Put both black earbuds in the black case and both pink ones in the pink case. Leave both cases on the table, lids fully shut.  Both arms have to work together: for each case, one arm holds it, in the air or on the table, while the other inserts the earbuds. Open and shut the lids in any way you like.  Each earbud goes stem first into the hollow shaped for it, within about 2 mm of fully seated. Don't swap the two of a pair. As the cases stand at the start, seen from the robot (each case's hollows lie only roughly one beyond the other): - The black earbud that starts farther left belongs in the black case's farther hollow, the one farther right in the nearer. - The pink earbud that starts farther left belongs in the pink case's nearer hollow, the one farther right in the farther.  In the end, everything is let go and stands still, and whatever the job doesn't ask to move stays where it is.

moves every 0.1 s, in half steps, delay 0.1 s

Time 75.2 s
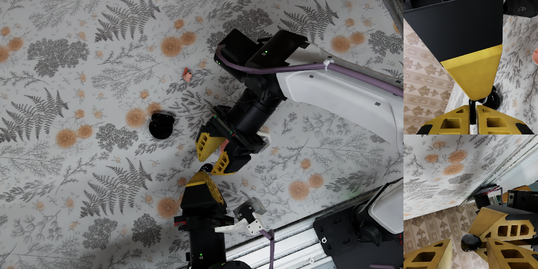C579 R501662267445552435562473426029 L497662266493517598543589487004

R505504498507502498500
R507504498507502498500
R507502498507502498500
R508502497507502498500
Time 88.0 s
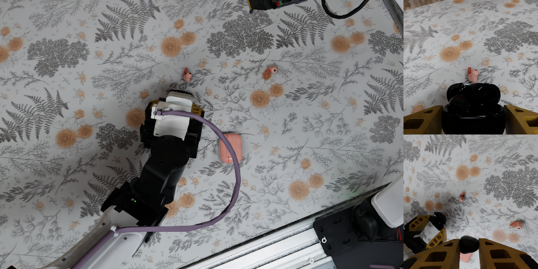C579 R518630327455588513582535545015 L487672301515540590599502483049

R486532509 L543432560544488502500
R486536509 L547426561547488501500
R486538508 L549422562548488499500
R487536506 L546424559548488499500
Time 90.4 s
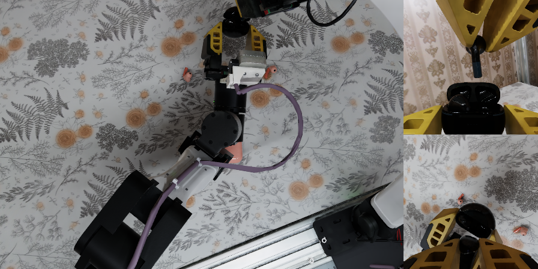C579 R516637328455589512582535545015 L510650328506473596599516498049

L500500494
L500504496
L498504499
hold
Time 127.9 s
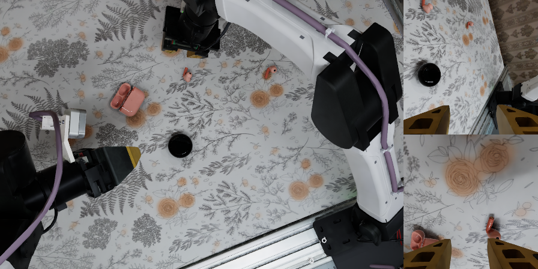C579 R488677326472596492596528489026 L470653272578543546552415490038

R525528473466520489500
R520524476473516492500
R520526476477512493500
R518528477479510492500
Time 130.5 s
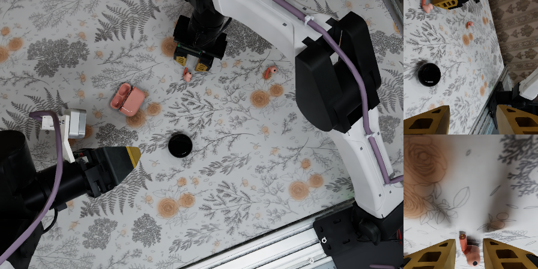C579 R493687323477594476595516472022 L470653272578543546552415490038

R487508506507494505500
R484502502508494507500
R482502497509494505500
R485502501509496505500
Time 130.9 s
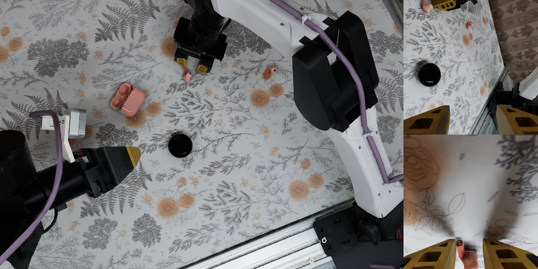C579 R493689323477594475595515472022 L470653272578543546552415490038

R487502501509496505500
R487502501509496505500
R487502501507496505500
R487502501507496505500
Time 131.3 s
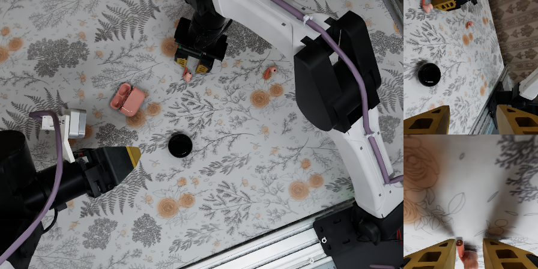C579 R493689323477594476595516472022 L470653272578543546552415490038

R487502501507496505500
R487502501507496505500
R487504501507496503500
R487502501507496503500
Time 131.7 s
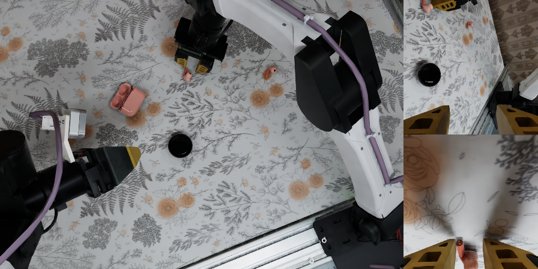C579 R493689323476594476594517472022 L470653272578543546552415490038

R487502501507496503500
R487502501506496502500
R487502501506496502500
R487502501507496503500
R494494500504498501500
R503484499500500500500
R501484498
R500484500
R493486502502498501500
R488488504504496501500
R483490504505496504500
R483490504505496504500
R485490505505496504500
R487494506505496504500
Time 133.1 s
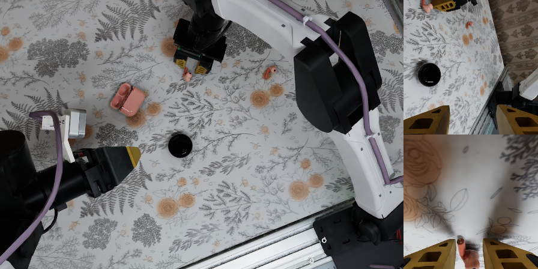C579 R493689322476594476595517473022 L470653272578543546552415490038

R487500506505498504500
R487506501505498504500
R487504501506498502500
R487506501506498502500
R489504500
R489504500
R489504500
R489504500
R489506500
R489506500
R489506500
R489504500
R489504500
R489506500
R489504500
R483506500
R477506499
R476506501
R476506501
R481508505
R486508508
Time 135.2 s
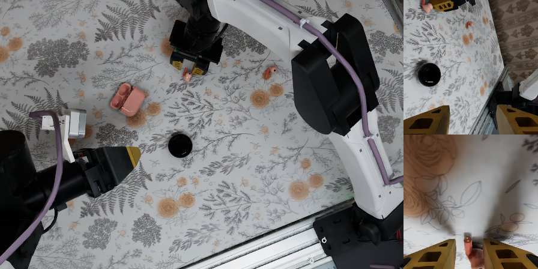C579 R491689322476594477595518474022 L470653272578543546552415490038

R488508508
R488506508
R491506507
R496506505
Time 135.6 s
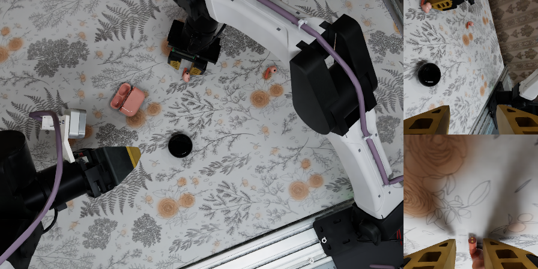C579 R489689322475594478595519474022 L470653272578543546552415490038

R500506504
R503508503
R503508503
R504506501
R504506501
R502506501
R502506501
R502506501
R502506501
R502506501
R502506501500500500495
R502506501500500500495
R502506501500500500490
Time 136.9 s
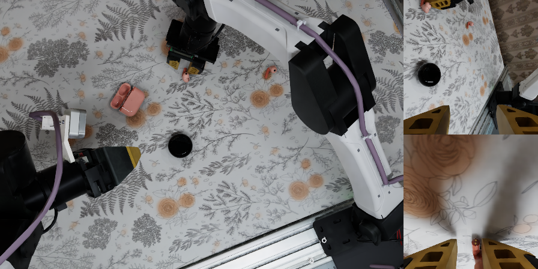C579 R489689322475594478595519474018 L470653272578543546552415490038

R503506499498500499491
R503504499498500499493
R504504500499500497495
R504504500499500497495
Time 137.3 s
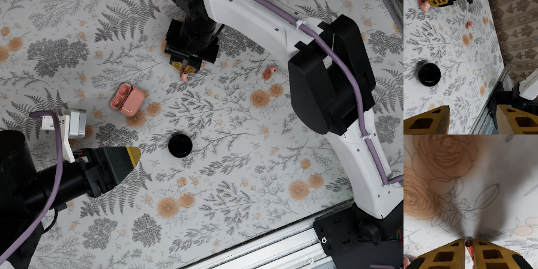C579 R489689322474594478594520474006 L470653272578543546552415490038

R504504500498500499495
R504504500500500500495
R503504499500500500495
R506492496498510499505
R508482495498520499500
R514476491498534499500
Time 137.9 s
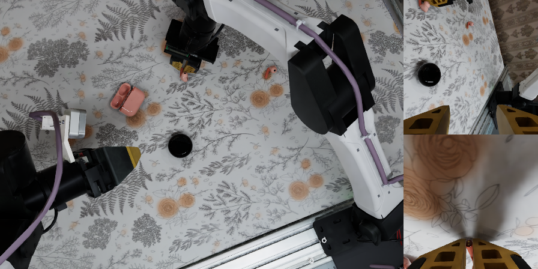C579 R489689322474594479594519471005 L470653272578543546552415490038

R520470488500544500500
R525466484500552500500
R531462480498554499500
R534460479499556497500
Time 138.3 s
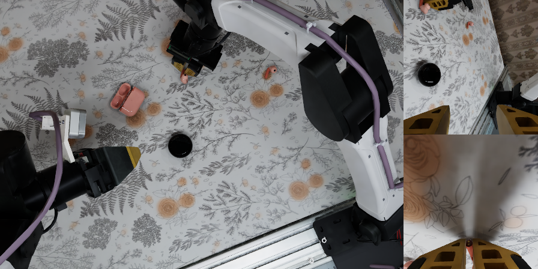C579 R490689321470594484587520455005 L470653272578543546552415490038

R535460481501556498500
R535460481502558501500
R535462481502558501500
R530466484504558501500
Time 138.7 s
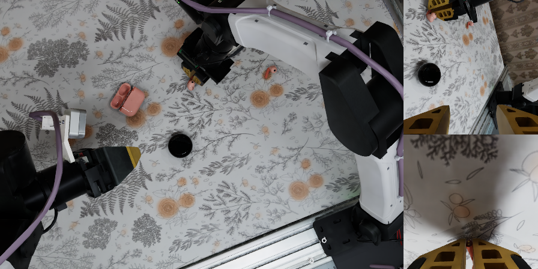C579 R496689316468594491571517432005 L470653272578543546552415490038

R527470487504556501500
R521470491504542500500
R519474490504540500500
R521478489503538499500
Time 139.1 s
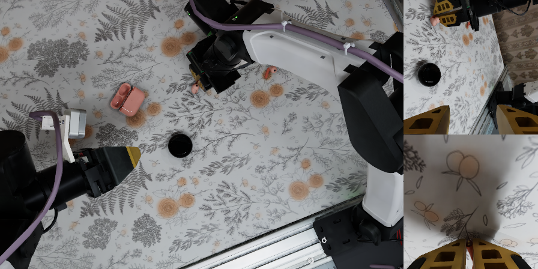C579 R497689315466594499554518418005 L470653272578543546552415490038

R522484487503538499500
R525488486501532498500
R525494486500528496500
R525500484498524495500
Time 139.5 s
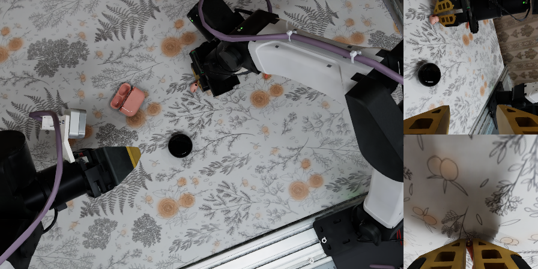C579 R498689315464593506541521411005 L470653272578543546552415490038

R526500482498518493500
R526500482497512492500
R526500482497508490500
R524500482497506490500
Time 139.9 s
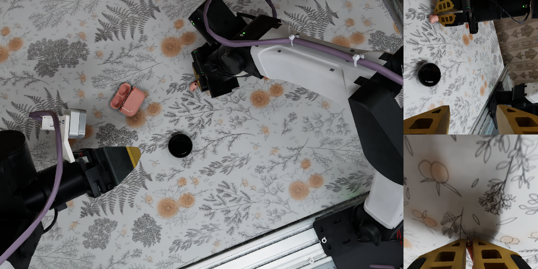C579 R498689315464593508535522409005 L470653272578543546552415490038

R524500482497504490500
R524500482497504490500
R524500482497504490500
R524500482497502490500
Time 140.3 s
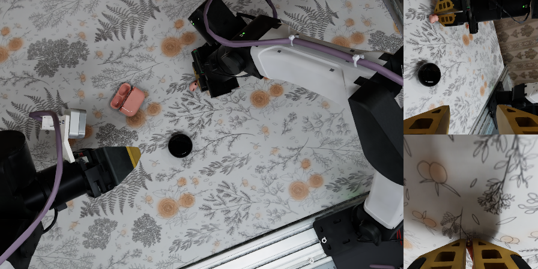C579 R498689315464593509534522408005 L470653272578543546552415490038

R524500482497502490500
R524500482497502490500
R524502482497502490500
R524500482497502490500
R524500482497502490500
R524500482497502490500
R524500482497502490514 L485508511502500494500
R524500482497502490513 L472518523506500490500
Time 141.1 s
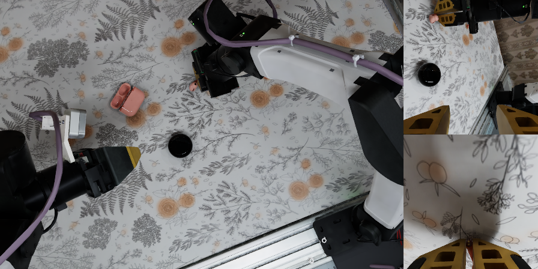C579 R497689316464593509534522409009 L470654273578543546552415491038

R527502480497502490509 L452526539510502485500
R529504470494502489500 L445526547515504482500
R529504470494502489500 L455510543520508486500
R535484471492502488500 L462498543527510485500
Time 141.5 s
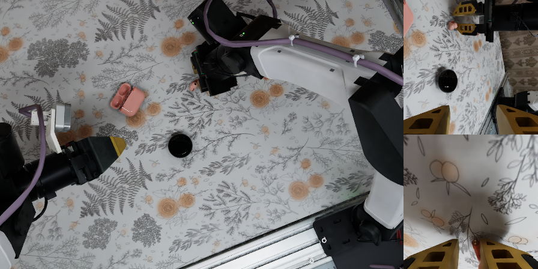C579 R497689317464592511533524409017 L460664278578540548547412497038

R542466469492500488500 L463488546533510483500
R542452469499492491500 L471478540531510486500
R544438470505482491500 L484468530527508491500
R537432476516470498500 L498456521526510495500
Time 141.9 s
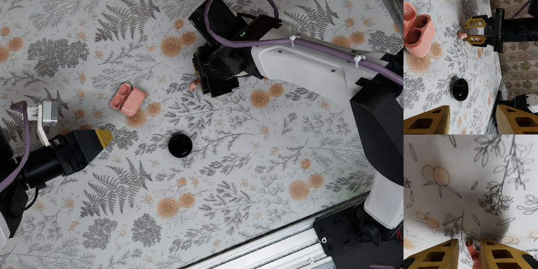C579 R500689315467594509536521409018 L456667282581532549540409493038

R527426487526462504500 L502460518522508498500
R517422496535456509500 L501466515518506498500
R511422504539452511500 L499470513515506499500
R505422510544450515500 L498476510513504499500
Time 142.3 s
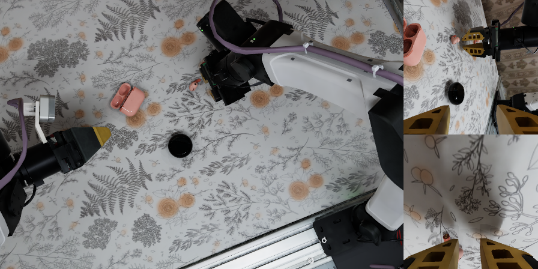C579 R504686311467594509552526418018 L456664283583528549539409486038

R501422515545450517500 L500484506509502499500
R500422517546450520500 L499494502
R496420520546450520500
R495420519548448521500
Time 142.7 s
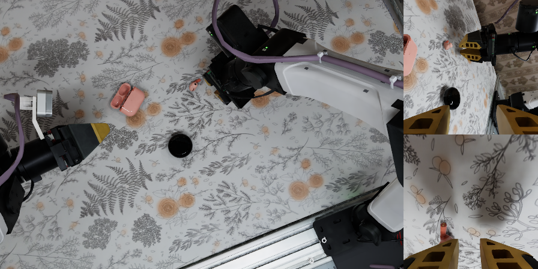C579 R505685311463592513566536434018 L456662284583526549539410481038

R491420518547446523500 L499502497
R490420515546446524500 L499504497
R490420515546446524500
R488422515546444526500 L499504497
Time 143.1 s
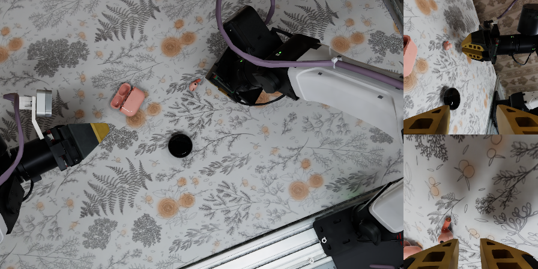C579 R507683312457589517577546456018 L456662285583526549539410481038

R488422515546444526500 L499504497
R486422514547444527500 L501504498
R487420512548444525500 L501504498
R485420511550444526500 L501504498
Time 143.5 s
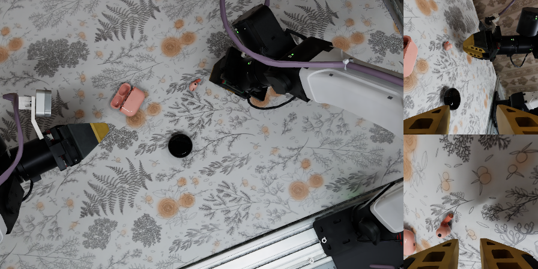C579 R508683313449585516582553480018 L456662285583525549539410481038

R485420511549444528500 L501504498
R487422512549442528500 L501504498
R487424512549442528500 L501504498
R486424509552442527500 L501504498
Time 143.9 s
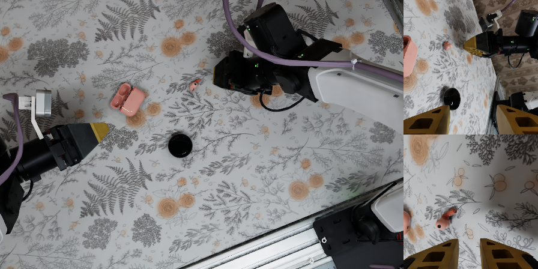C579 R508682314440579514580559510018 L456662285583525549539410481038

R484428507552442527500 L501504498
R485432505550442526500
R486434508550442526500
R487440506548442525500
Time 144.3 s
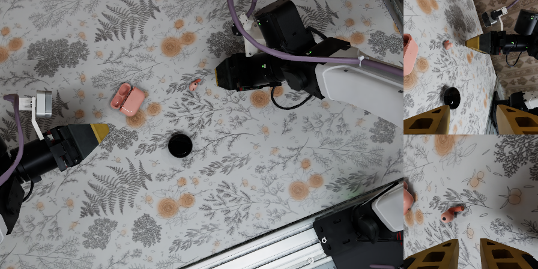C579 R508680315433574511571559537018 L456662284583526549538409482038

R488448504548442525500
R489456502546442524500
R489458502546442524500
R488454504546442524500
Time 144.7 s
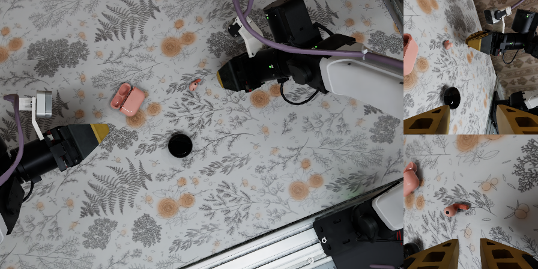C579 R508681315428570505559556558018 L456662284583526549538409482038

R485450505548442525500
R484448509548442525500
R484446509547442527500
R487450506544444526500
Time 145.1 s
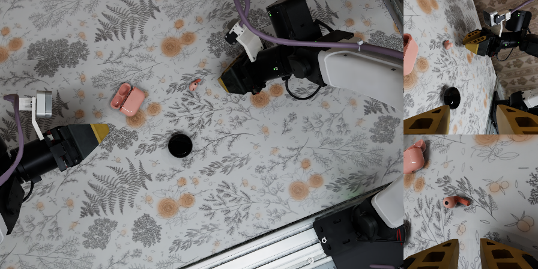C579 R508683316425566497538547580018 L456662284583526549538409482038

R489454502542444525500
R490456498543444523500
R488456498542444525500
R490456498540444524500
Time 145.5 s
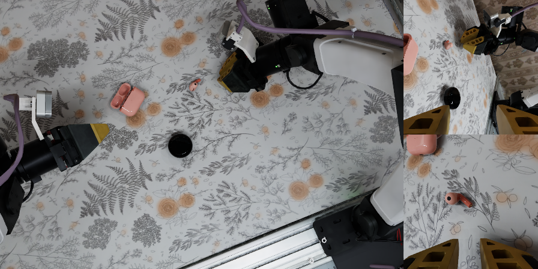C579 R508684316424564490518536591018 L456662284583526549538409482038

R490458498538444523500
R491460496538446523500
R490462492538446523500
R491464490536446525500
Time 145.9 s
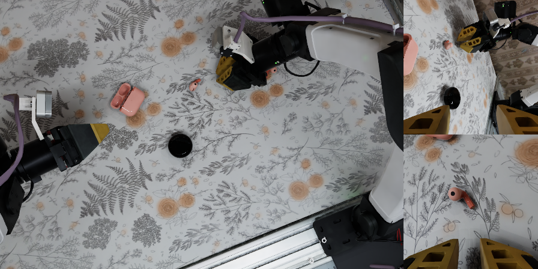C579 R506687317425563480490519598018 L456662284583526549538409482038

R491464490534448524500
R492458493525460523500
R494460489518472520500
R492464488511480517500
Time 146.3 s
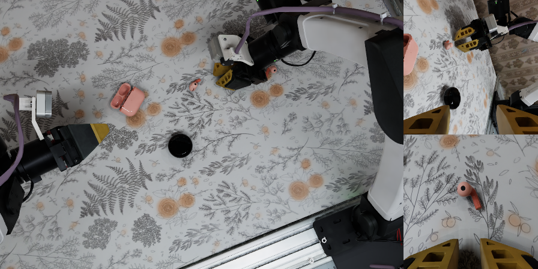C579 R506688317427563474472507596018 L456662284583526549539409482038

R491470490507484516500
R490474492505486515500
R494474493504490512500
R496472494501492509500
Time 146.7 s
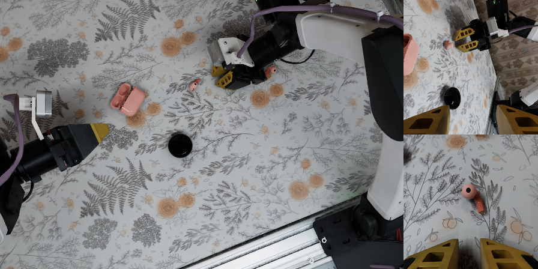C579 R505688316426561472465500594018 L456662284583526549539410482038

R498472495500494506500
R498472495500496506500
R500472494498496506500
R500472494
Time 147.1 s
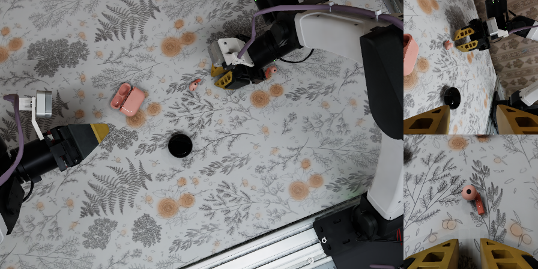C579 R505688316426560472464500593018 L456662284583526549539410482038

R500474494
R498474499
R495474502502500507500
R494476504503500508500
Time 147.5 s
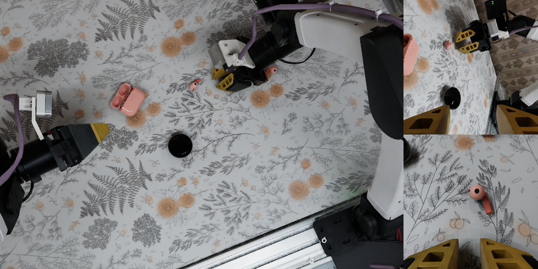C579 R505688315427561469463502593018 L456662284583526549539410482038

R494478504504500506500
R494478504504500506500
R494480504505500504500
R496482505505500504500
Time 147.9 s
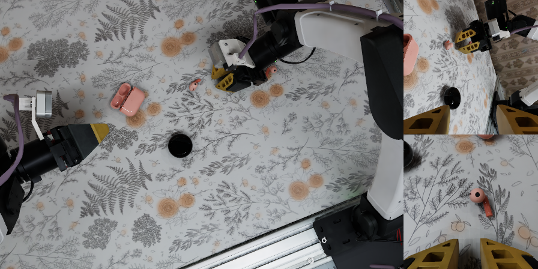C579 R505687315426559469463502593018 L456662284583526549539410482038

R498486506
R499494504
hold
hold
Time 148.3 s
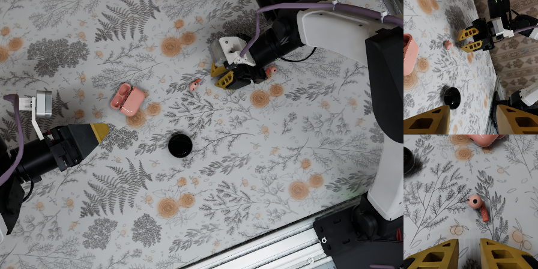C579 R505685315425559470462500593018 L456662284583526549539410482038

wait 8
R489490513499490497500
R479480522496480494500
R480490518494480493500
R492528488485482488500
R507560455475484482500
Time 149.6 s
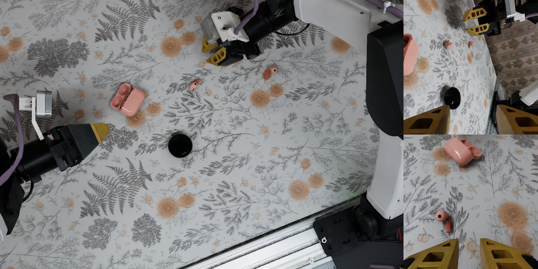C579 R500676324425559470457490590018 L456662284583526549539410482038

R504566457475486482500
R502554468482488486500
R503544475485492488500
R507538477487494489500
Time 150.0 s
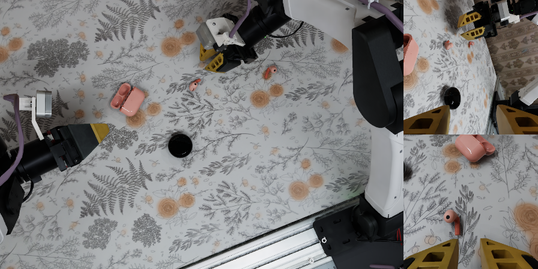C579 R499680322428559464453496588018 L456662284583526549539410482038

R509538478487496489500
R509540478487496489500
R509540478487496489500
R507536481487498489500
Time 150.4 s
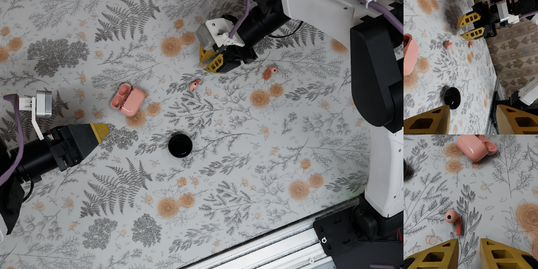C579 R499681321429559462452498588018 L456662284583526549539410482038

R505522487493498491500
R504508495
hold
hold
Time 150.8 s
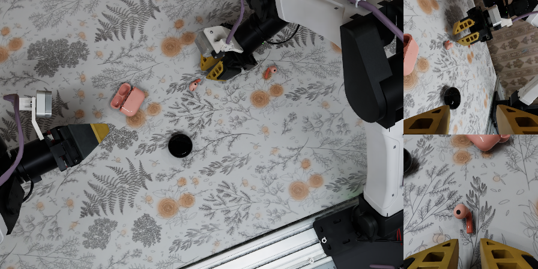C579 R500685319432560459451504587018 L456662284583526549539410482038

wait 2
R493506497497500497500
R488510493495500492500
R483516489492500488500
R485516488491500490500
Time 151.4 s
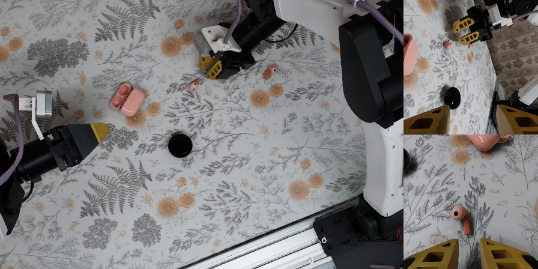C579 R498685319433562458449504586018 L456662284583526549539410482038

R492518488490502492500
R495518492492504493500
R492518493492506493500
R488518491493504495500
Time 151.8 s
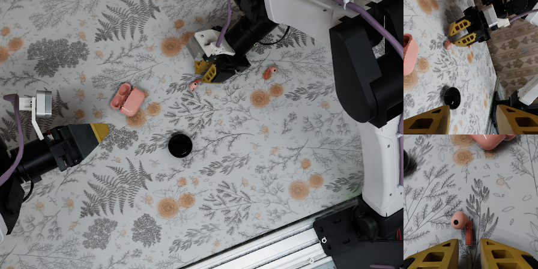C579 R497686317435563456449507586018 L456662284583526549539410482038

R490518494495504496500
R494516498497504497500
R497512503498506499500
R497510503
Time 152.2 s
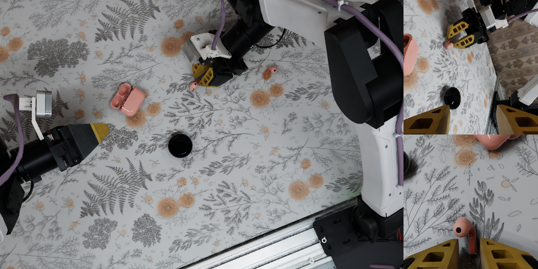C579 R496687316437563455449509585018 L456662284583526549539410482038

R497510503
R497510501
R501510498
R501508496
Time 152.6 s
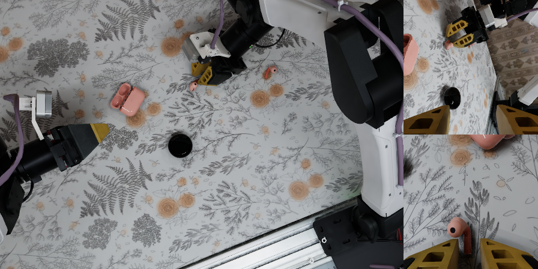C579 R495688317436563457450508586018 L456662284583526549539410482038

R501506496
R503506497
R503506497
R505506498
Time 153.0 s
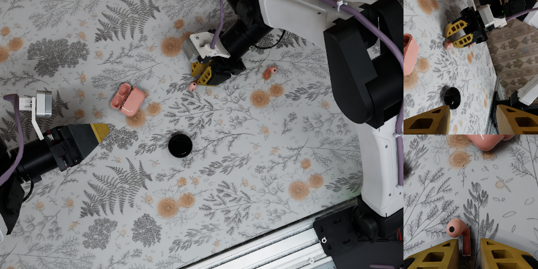C579 R495688317434562456451509587018 L456662284583526549539410482038

R505506498
R505506498
R505506498
R505506498
R505506498
R505506498500500496495
R505506498500500496495
R505506498498500495492
R506506496498500495493
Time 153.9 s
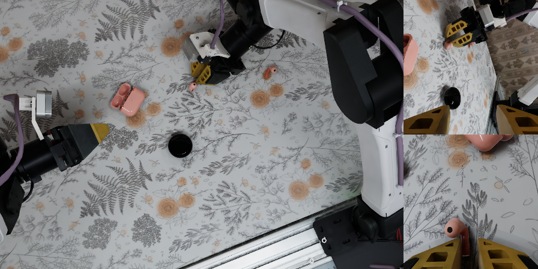C579 R495688317434562457451508587012 L456662284583526549539410482038

R506506496498500495495
R506504496498500495495
R506504496498500495495
R506504496498500495496
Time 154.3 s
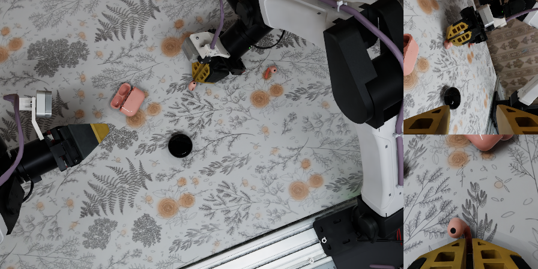C579 R495688317434562457451508587005 L456662284583526549539410482038

R501482492497502497505 L504500501
R496460488496504499500 L509502504
R480440473491516501500 L512504507
R464420460490528509500 L515506510
R455416472494526515500 L515506510
R430402486503530525500 L517510511
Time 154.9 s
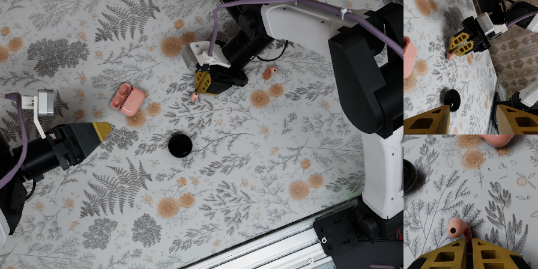C579 R496687307437563455461523589005 L457662285583525549539410481038

R412392500508534533500 L516510513
R414392495508532535500 L517510511
R405386491508534540500 L517510511
R403386497509536542500 L515510512
